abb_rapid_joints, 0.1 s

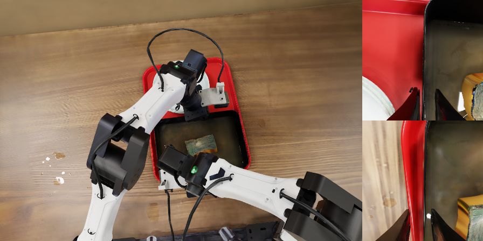R joints 55 95 51 -40 8 -37, 181 -28 40, 16 0 -99, 99 5 16, 24. L joints -34 137 110 -56 24 51, 362 -80 46, -13 -41 -90, -98 -6 17, 17. Camera 66 12 861, 33 -2 -94, -10 -99 -1
T_ROB_R: MoveAbsJ [54.8,95.4,50.8,-39.7,7.8,-37.5], vmax, fine, tool0;
T_ROB_R: g_MoveTo 24.2;
T_ROB_L: MoveAbsJ [-34.4,136.7,109.8,-55.7,24.1,50.7], vmax, fine, tool0;
T_ROB_L: g_MoveTo 17.4;

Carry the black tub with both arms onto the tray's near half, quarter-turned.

T_ROB_R: MoveAbsJ [55.4,92.4,54.0,-46.3,8.7,-36.5], vmax, fine, tool0;
T_ROB_R: g_MoveTo 24.5;
T_ROB_L: MoveAbsJ [-33.1,134.8,111.9,-59.6,23.2,52.7], vmax, fine, tool0;
T_ROB_L: g_MoveTo 18.4;
